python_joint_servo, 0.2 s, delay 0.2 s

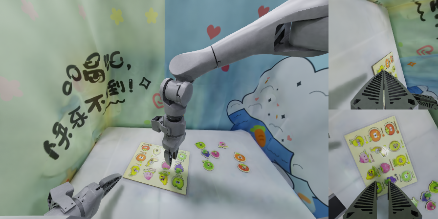R joints 46 -18 -121 -107 153 -54 -38, 216 -10 101, 0 0 -100, 81 -59 0, 33. L joints 135 -3 -34 -147 -102 47 14, 156 220 69, 80 -34 -50, 38 -35 85, 0. Base. Camera -119 25 584, 84 0 -54, 0 -100 0
right.servo_j([0.795, -0.313, -2.119, -1.873, 2.662, -0.944, -0.663])
right.gripper.move(0.033)
left.servo_j([2.361, -0.056, -0.587, -2.558, -1.773, 0.816, 0.252])
left.gripper.move(0.000)
base.move(0.000, 0.000, 0.000)

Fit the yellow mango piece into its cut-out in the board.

finish()
